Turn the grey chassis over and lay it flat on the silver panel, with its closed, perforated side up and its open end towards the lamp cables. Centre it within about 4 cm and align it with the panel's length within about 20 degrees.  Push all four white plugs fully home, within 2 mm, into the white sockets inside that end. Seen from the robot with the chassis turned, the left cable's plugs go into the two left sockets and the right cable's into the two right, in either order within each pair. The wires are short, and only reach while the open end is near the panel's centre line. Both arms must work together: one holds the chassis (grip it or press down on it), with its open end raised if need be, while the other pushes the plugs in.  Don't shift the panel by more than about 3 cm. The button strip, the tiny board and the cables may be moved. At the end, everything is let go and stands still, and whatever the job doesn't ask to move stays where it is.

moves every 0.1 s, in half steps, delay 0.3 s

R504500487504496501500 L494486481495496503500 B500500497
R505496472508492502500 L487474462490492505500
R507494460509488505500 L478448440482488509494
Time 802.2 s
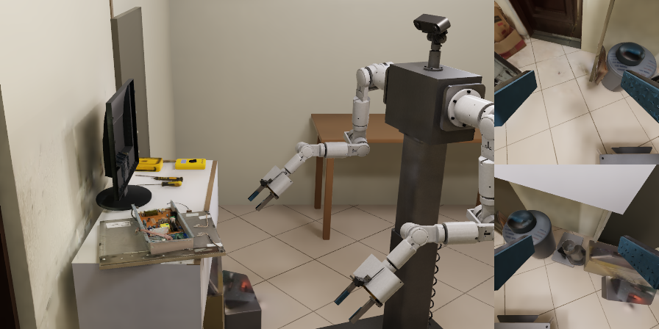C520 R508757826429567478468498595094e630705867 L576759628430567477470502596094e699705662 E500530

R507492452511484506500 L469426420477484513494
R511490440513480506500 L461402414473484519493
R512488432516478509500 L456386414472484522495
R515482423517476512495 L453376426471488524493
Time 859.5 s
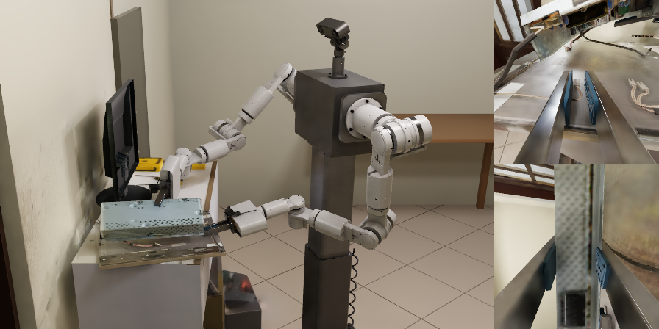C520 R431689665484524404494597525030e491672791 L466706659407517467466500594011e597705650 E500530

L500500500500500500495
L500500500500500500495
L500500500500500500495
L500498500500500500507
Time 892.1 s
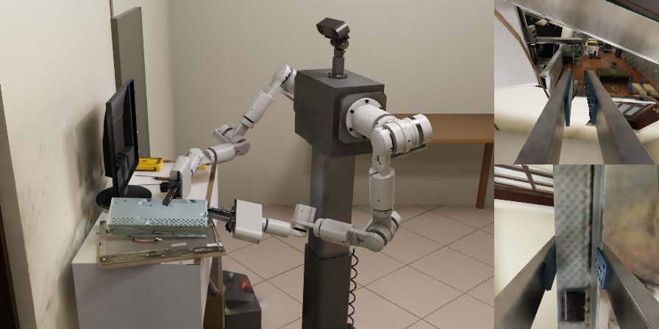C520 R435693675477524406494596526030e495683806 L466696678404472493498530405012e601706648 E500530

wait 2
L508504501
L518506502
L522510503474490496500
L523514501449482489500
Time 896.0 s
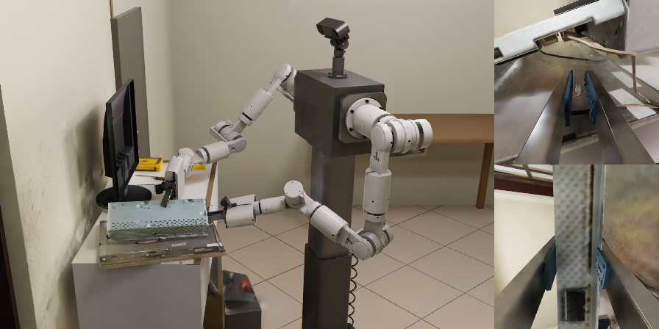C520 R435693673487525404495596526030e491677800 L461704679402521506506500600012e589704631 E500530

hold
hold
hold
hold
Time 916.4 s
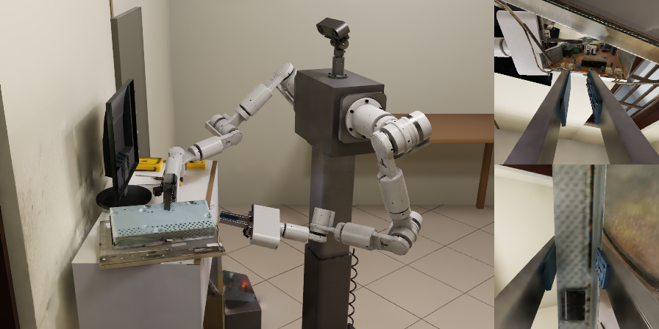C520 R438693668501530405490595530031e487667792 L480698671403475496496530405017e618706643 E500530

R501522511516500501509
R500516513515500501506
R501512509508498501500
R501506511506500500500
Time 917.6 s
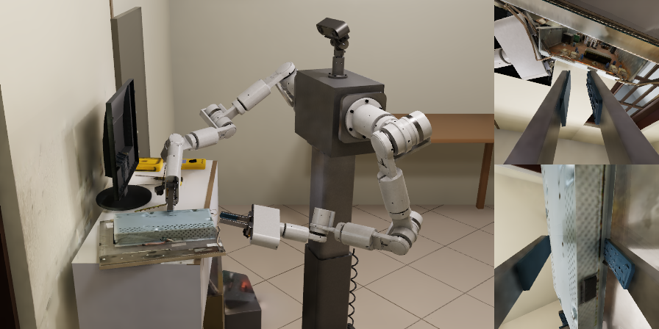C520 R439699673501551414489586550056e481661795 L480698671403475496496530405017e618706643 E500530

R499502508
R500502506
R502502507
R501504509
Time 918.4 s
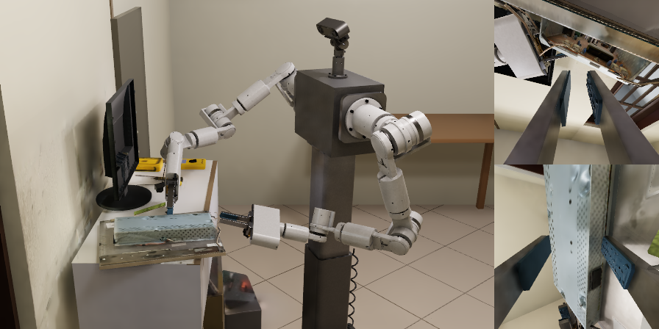C520 R438697676501550413489586550056e480663799 L480698671403475496496530405017e618706643 E500530

R500502506
R500502506
R500504506
R500504506
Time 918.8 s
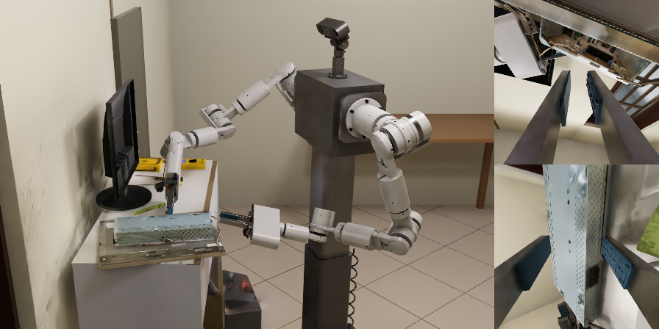C520 R438697677501550413489586550056e480663800 L480698671403475496496530405017e618706643 E500530

R499502508
R501502504
hold
hold
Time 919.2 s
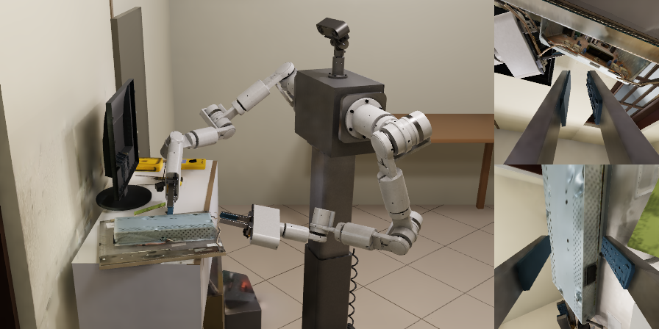C520 R438697679501550413489586550056e480664801 L480698671403475496496530405017e618706643 E500530

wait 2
R500496513
R499490523498500499500
R498490525
R500490525497500501500
R500490525
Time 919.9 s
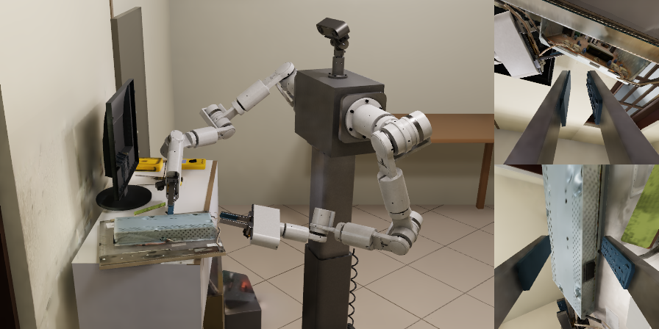C520 R439697680501550413489586549056e480664804 L480698671403475496496530405017e618706643 E500530

R500490525498500499500
R500488525496500499500
R499492523
R499492523497500501500
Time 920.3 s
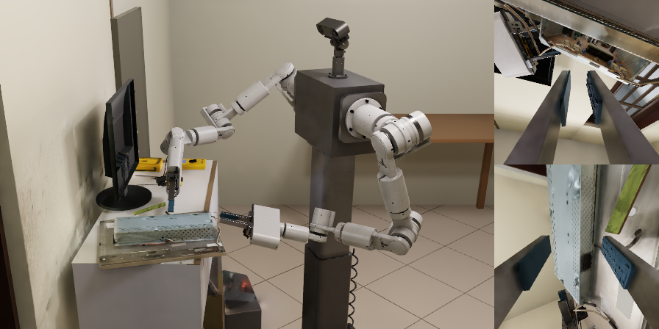C520 R439694686501548412488587548056e479666809 L480698671403475496496530405017e618706643 E500530

R500490525
R500490525498500499500
R501488523
R499490523498500499500
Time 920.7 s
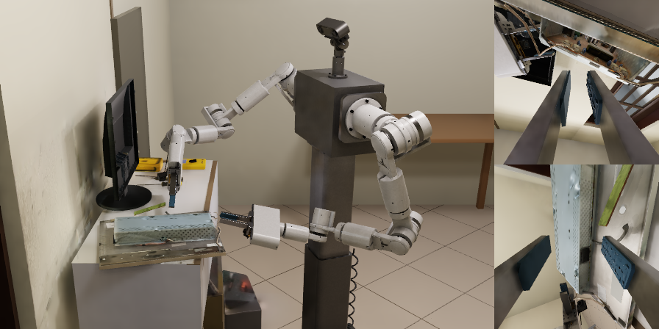C520 R439692691501546411488588546056e479668815 L480698671403475496496530405017e618706643 E500530

R497492520
R500494519498500499500
R501492517e506512515
R499494516497500501500
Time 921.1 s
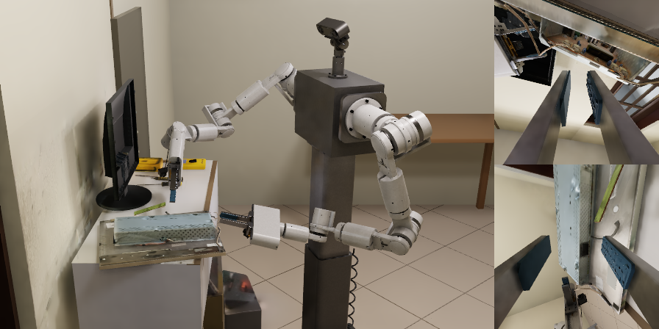C520 R439690696501545411489589545056e479668820 L480698671403475496496530405017e618706643 E500530

R499494515
R500496513
R499496510
R499496510498500499500
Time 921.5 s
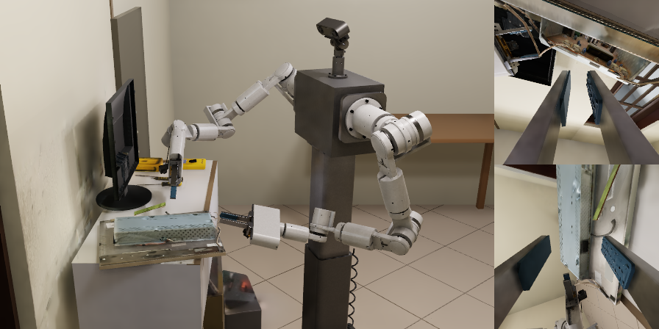C520 R439688699501543410488590543056e480670823 L480698671403475496496530405017e618706643 E500530

R501496509
R501498504
R499498504
R500498506
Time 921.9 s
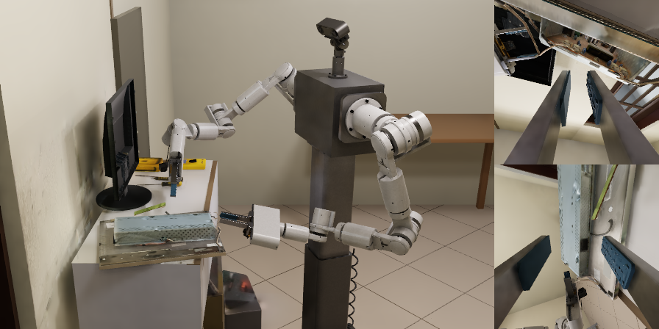C520 R439687701501543410489590542056e480670825 L480698671403475496496530405017e618706643 E500530

R499498508
R500498506
R500498506498500499500
R500496506
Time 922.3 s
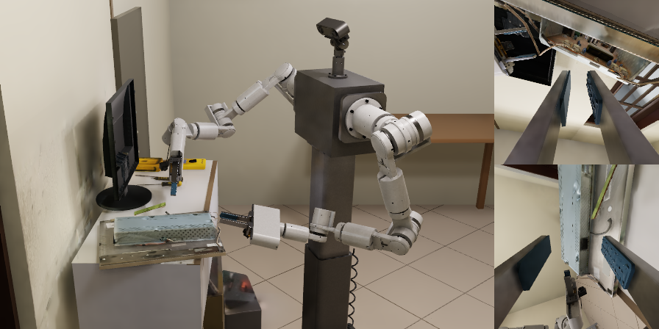C520 R439686702501543409488590542056e480670826 L480698671403475496496530405017e618706643 E500530

R501498504
R501498504
R500498506
R498498506
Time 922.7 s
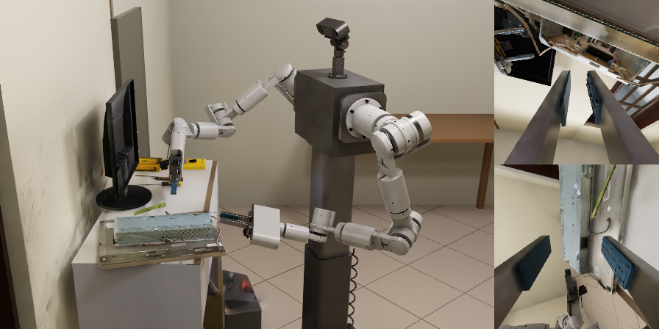C520 R439686704502542409489590541056e480670827 L480698671403475496496530405017e618706643 E500530

R498498506
R501498504
R501498504498500499500
R501498504
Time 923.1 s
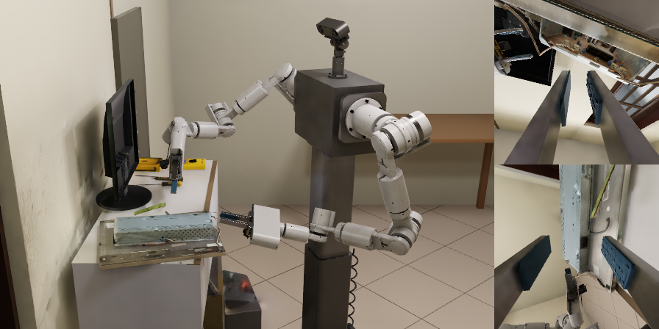C520 R439685705502542409489590541056e480670828 L480698671403475496496530405017e618706643 E500530

hold
hold
hold
hold
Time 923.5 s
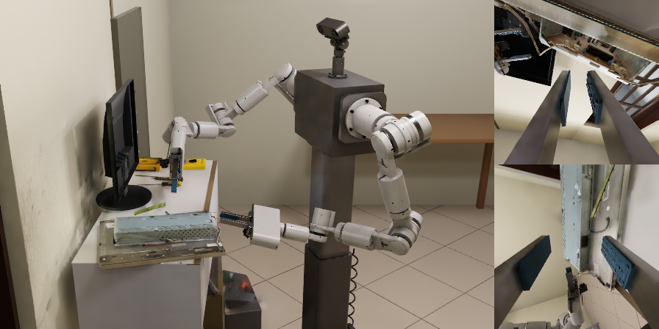C520 R439685706502541409489591541056e480671829 L480698671403475496496530405017e618706643 E500530

hold
hold
hold
hold
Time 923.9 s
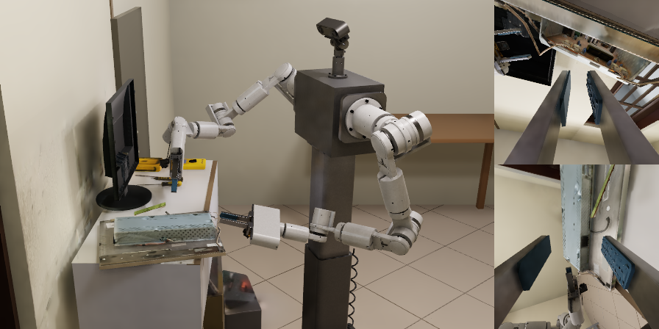C520 R439685706502541409489591541056e480671829 L480698671403475496496530405017e618706643 E500530

hold
hold
hold
hold
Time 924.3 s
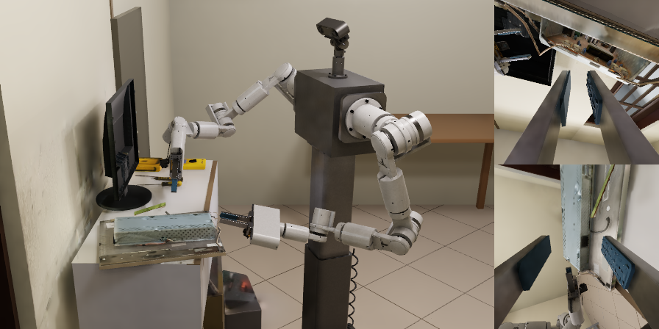C520 R439685706502541409489591541056e480671829 L480698671403475496496530405017e618706643 E500530

hold
hold
hold
hold
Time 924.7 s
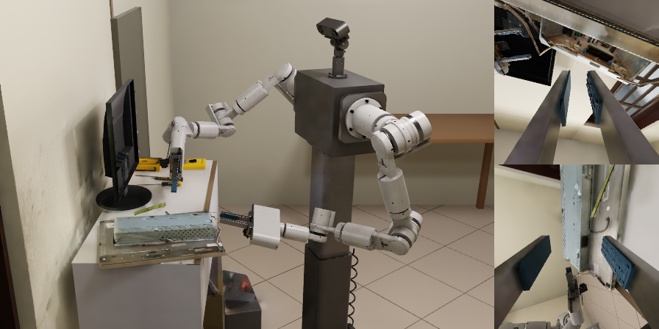C520 R439685706502541409489591541056e480671829 L480698671403475496496530405017e618706643 E500530

done
